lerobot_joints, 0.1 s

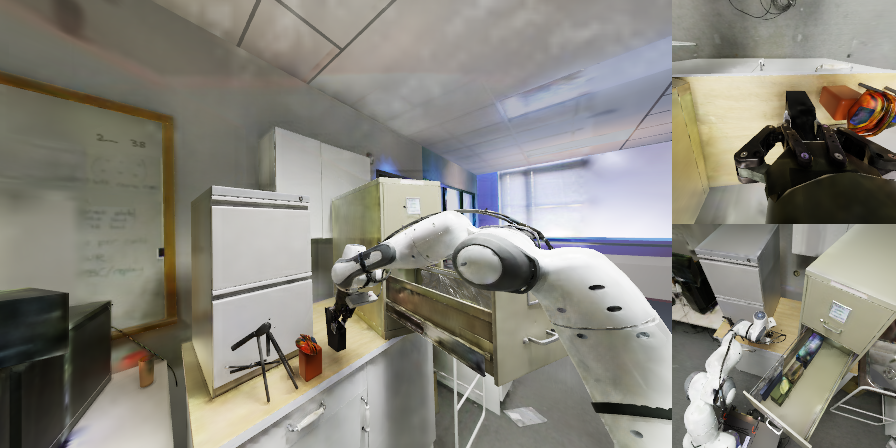R joints 10 22 -10 -95 11 130 -7, 724 37 127, 25 10 -96, -5 99 9, 37. Camera 49 521 540, 81 -59 2, -59 -81 -3
{"j1.pos": 9.5, "j2.pos": 22.4, "j3.pos": -9.5, "j4.pos": -95.0, "j5.pos": 10.5, "j6.pos": 129.9, "j7.pos": -6.6, "grip.pos": 44}

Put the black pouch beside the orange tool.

{"j1.pos": 11.5, "j2.pos": 28.2, "j3.pos": -10.7, "j4.pos": -91.5, "j5.pos": 6.8, "j6.pos": 131.1, "j7.pos": -2.1, "grip.pos": 0}
